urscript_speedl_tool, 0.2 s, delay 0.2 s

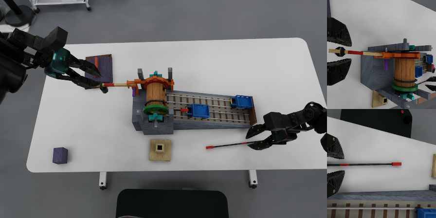R 291 829 215, -49 87 -5, -11 0 99, 23. L -247 660 390, 64 77 1, 1 0 -100, 25. Camera 860, -3 92 39, 100 4 0

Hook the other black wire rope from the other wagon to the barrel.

speedl(in_tool([0.001, -0.002, 0.024, -0.01, -0.01, 0.00]), a=5) # right
rq_move(255) # right
speedl(in_tool([0.000, 0.000, 0.000, 0.00, 0.00, 0.00]), a=5) # left
rq_move(185) # left
